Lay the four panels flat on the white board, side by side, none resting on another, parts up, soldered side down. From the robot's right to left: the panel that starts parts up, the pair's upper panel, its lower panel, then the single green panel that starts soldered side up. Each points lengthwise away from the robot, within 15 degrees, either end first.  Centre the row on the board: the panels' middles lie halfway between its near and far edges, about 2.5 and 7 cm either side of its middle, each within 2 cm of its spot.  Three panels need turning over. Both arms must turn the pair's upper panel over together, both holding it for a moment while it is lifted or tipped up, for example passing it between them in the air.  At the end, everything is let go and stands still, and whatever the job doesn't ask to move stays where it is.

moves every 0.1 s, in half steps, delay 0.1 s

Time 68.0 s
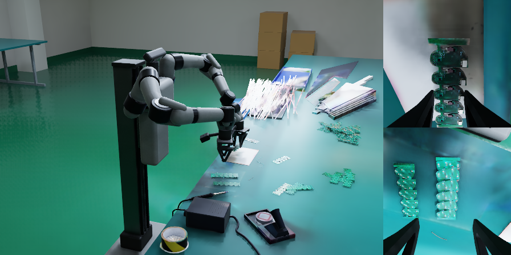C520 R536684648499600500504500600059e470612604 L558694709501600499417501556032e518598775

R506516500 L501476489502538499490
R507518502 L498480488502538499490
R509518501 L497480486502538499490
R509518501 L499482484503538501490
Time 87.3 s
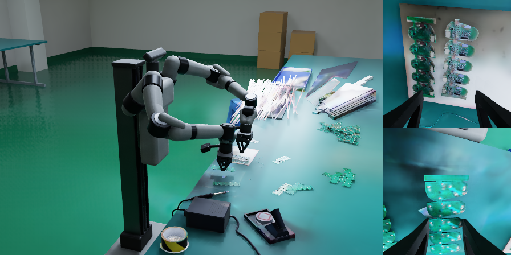C520 R536696652495598521517480596036e469626603 L563694697490599487530516594057e527612768

R511458513534518507490 L495474504476484527500
R512460515534520507490 L495472504475484526500
R510462518534520507490 L497472503475484526500
R512462517534520507490 L496472501476486527500
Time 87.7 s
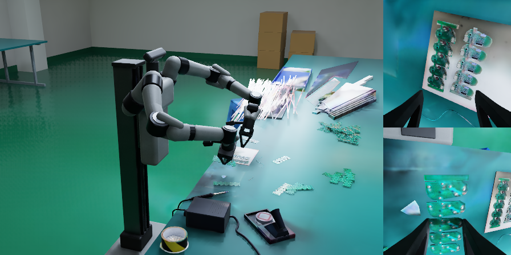C520 R538688656494589545531458586036e468625602 L563689697474591467514537592057e527613770

R510466518533520510490 L496472501476486527500
R511466519535520509490 L495470498475484526500
R513466521535522509490 L494468496473484526500
R515470520533522510490 L496470499473484526500
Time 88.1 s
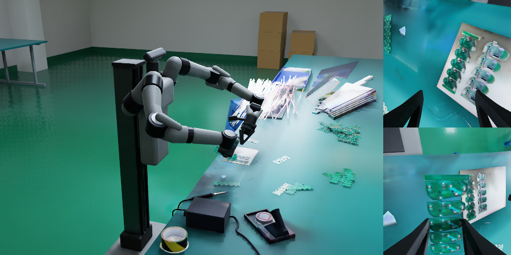C520 R540681661496574567544441568036e467626602 L562683696463577448495554584057e526615771

R515468520533522510490 L496472501475484526500
R514468523535520509490 L494470500475486526500
R514472523535520509490 L495470498475484526500
R515472525535520509490 L492474496475484526500
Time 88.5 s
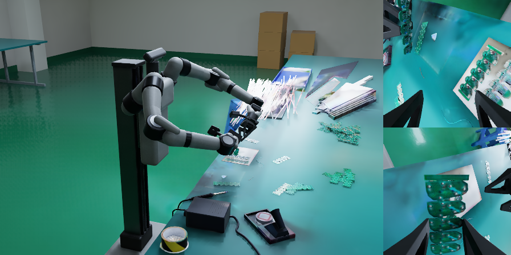C520 R543675666503556583557431545036e465629602 L562677695458558430474566570057e526618772

R515472525535522509490 L492474496475486526500
R513472525535520509490 L492474494473484526500e489524517
R513474525535520509490 L491476493475484526500e488526521
R512476528535520509490 L488482489476484527500
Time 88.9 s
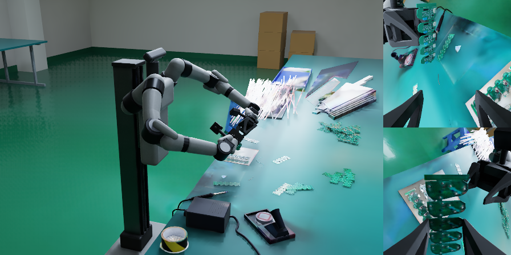C520 R547669670514534593565426517036e463632601 L560672693458535417454571553057e524621774

R510478528533518510490 L493480486477484525500
R506488517520510508490 L497486491484490516500
R507490514517510507490 L495494493488494515500
R510484518519512506490 L496490489486492513500
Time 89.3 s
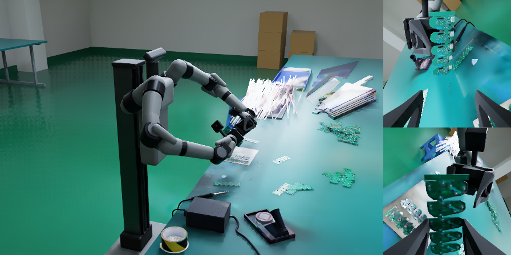C520 R549666675523517596570429496036e462636602 L559669690462517409440570539057e523625776

R505488520519510506490 L492492488487492513500
R505492515516508505490 L490494491489494512500
R506492513514508504490 L494496489491494510500e493518509
R505492515514506504490 L496494489493494509500e493520509
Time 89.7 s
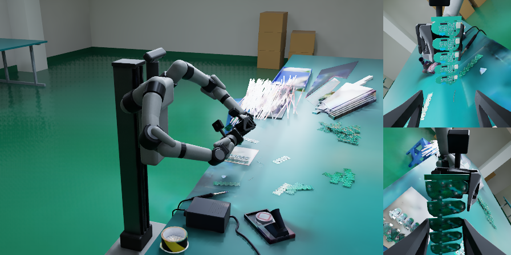C520 R550664677529507595571432483036e461639602 L558668688465506406432567530057e522628777

R503492516514506504490 L496496489493496509500
R502494512512506504490 L497496492494496506500
R500496506505502502490 L501494496
R501496502 L501494497
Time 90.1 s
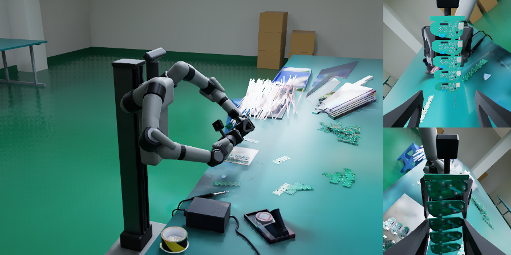C520 R551664679533501594572435476036e461641603 L557668686468500405428565525057e521631778

R503494501 L502496499
R503496501 L502496499
R503496501
R501496502
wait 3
L493498486496498501500
L488496470492494503500
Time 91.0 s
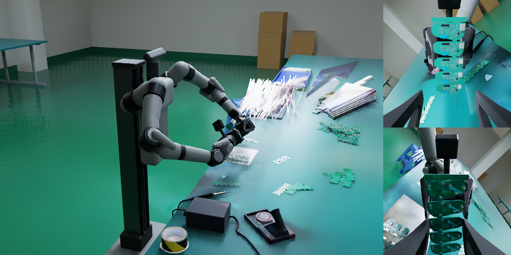C520 R551664679533500594572435475036e461641603 L557668686469500405428565524057e521631778

L483496463494496502500
L485494463
L492492471
L492494477
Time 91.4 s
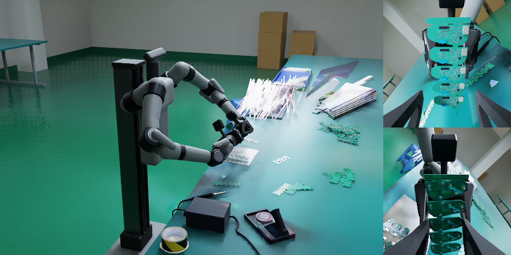C520 R551664680533500594572435475036e461641603 L555668680471497404426564520057e521633777

L495496485
L496494489
L498494494498500501460
L497494497498500501460
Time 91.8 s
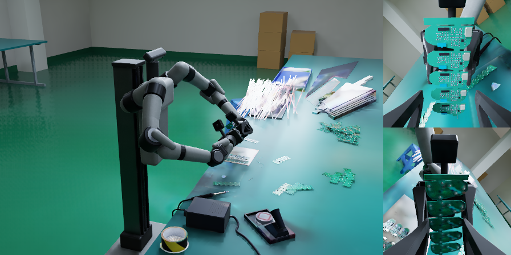C520 R551664680533500594572435475036e461641603 L554668677471497404426564520049e521633777

L497494497498500501460
L499494496498500501465
L499492496498500501465
L499492498498500501465
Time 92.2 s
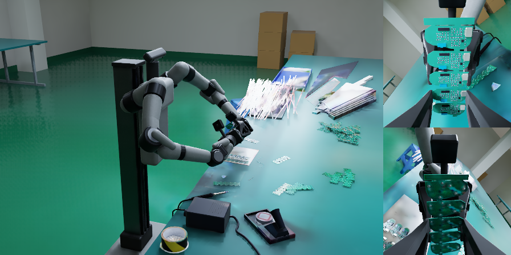C520 R551664680533500594572435475036e461641603 L554668677471497404426564520036e521633776

R500498500500500500518 L499494498
R500498500500500500518 L499494498
R500498500500500500515 L497496499
L501500502
hold
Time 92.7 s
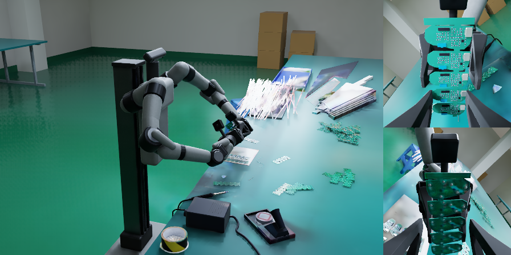C520 R551664680533500594572435475051e461641603 L554667677471496404426564520036e521633776

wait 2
R493498479500500500506 L507500519503502497490
R488498458498498501506 L513502538
R485502450484490495500 L512502540514508487490
R487510451470486491500 L511504537524514477490
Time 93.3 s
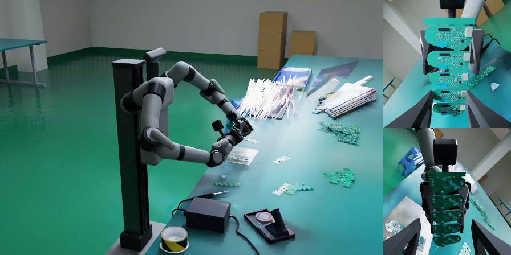C520 R549664677530501595573436477056e460640602 L555668680470498405427565522036e522632777

R491498455464482489500 L513496531526518472490
R491498455464482489500 L510498530526518472490
R490504453464482489500 L510500530526516472490
R491508455464482489500 L510502530526516472490
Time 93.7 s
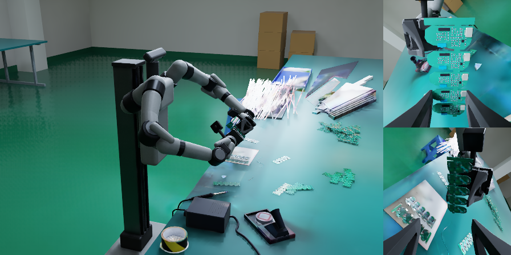C520 R546666669519521596571430501056e460633601 L557669686461521410442571541035e522626777

R493506454464482489500 L513502531528518471490
R491506456464482489500 L513502531528518471490
R491508456464482489500 L514502529526518472490e503480501
R491508456464480489500 L512504530526518472490e502484499
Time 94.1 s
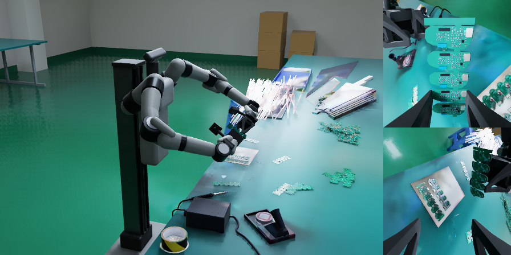C520 R544669661509543590565429528056e462629600 L559670692457545422462570561035e523620777

R493510456464482489500 L510510530527516474490
R494510458466482488500 L509516531528518476490
R493512460467480490500 L511512526527518474490
R495514460465480491500 L515512526526518472490
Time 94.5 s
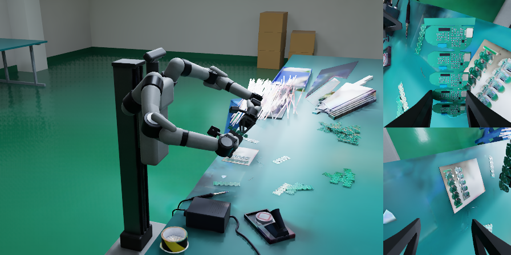C520 R541673652501563578555435552056e464625600 L562673699459566437482562577036e524616776

R495514461464480489500 L513512521527518474490
R495514461464482489500 L511512519527518474490
R493516462465482491500 L510516518526518472490
R493518462467480490500 L512518517526516472490
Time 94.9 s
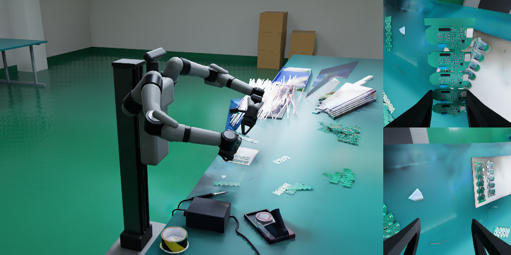C520 R540678644496580559544448573056e465623601 L564677703467583456503548588036e524613775

R496518465466480488500 L512520517527516474490
R497520467465480491500 L512520517527516474490
R493524468465480491500 L511520513527516474490
R495526468467480490500e497512499 L510520509527516474490
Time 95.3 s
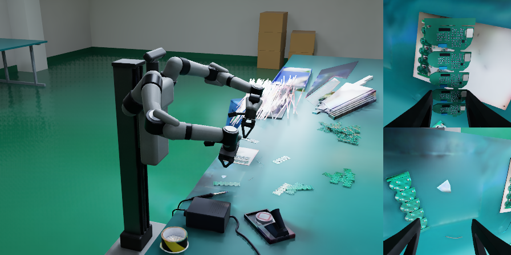C520 R538684638494593538530466589056e466623601 L566682707479595476520528594036e524612775

R497526472467480490500 L510522509527516474490
R493536473466482493500 L508526510527516474490
R493536481468480492500 L508538510522514478490
R496530482470484493500 L507542508517512481490
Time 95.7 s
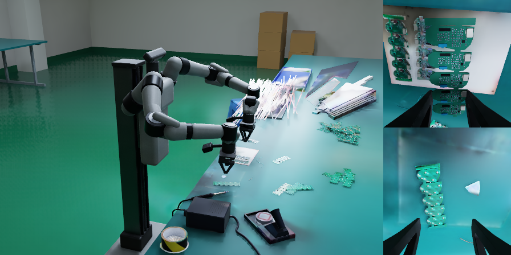C520 R537690633497599513515487598056e466625601 L569687709496600495534506594036e525612774

R497520486480488496500 L504536505511506490490
R499518490490494497500 L499530503
R499522492 L503526501
R498524494e501504502 L501526502
